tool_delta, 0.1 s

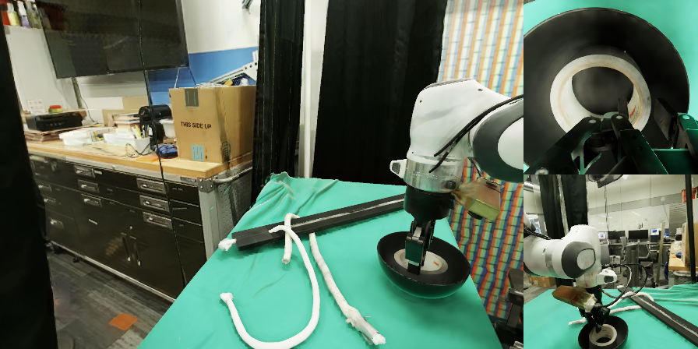R 296 352 477, 0 100 0, -64 0 -77, 28. Camera 423, -1 30 95, 100 4 0

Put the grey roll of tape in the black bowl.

R500502419499500500540
